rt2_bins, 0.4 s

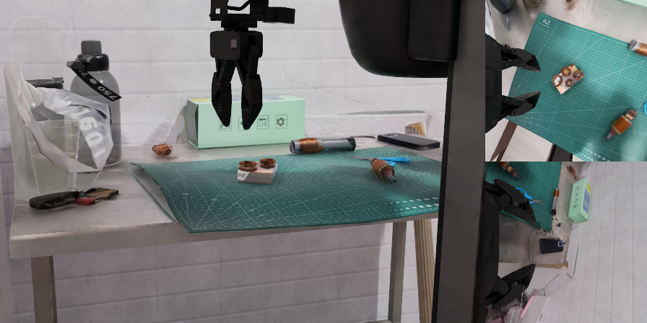R 369 -343 179, 78 20 -59, 24 -97 0, 92. L 269 215 113, 0 0 -100, -90 -44 0, 48. Camera -821 527 292, 94 -28 -22, -28 -96 0

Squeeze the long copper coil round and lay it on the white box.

1 128 128 128 128 128 128 0 128 128 128 128 128 128 123
